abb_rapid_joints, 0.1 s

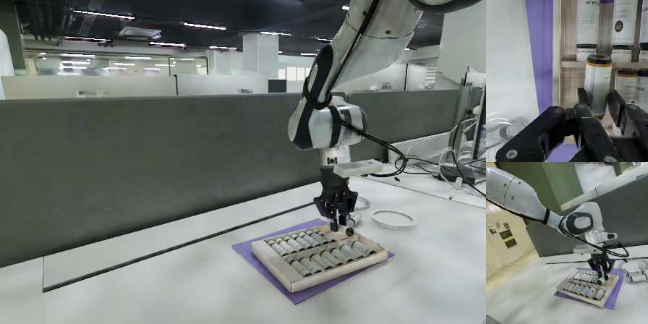R joints 20 54 -34 -98 37 128 -24, 589 -119 48, -20 4 -98, 18 98 1, 22. Camera 145 492 404, 81 -54 -23, -56 -83 -2
MoveAbsJ [19.6,54.1,-34.4,-97.9,37.5,128.0,-24.1], vmax, fine, tool0;
g_MoveTo 22.1;

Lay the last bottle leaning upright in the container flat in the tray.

MoveAbsJ [19.4,54.6,-34.3,-97.3,37.3,127.7,-23.8], vmax, fine, tool0;
g_MoveTo 0.6;
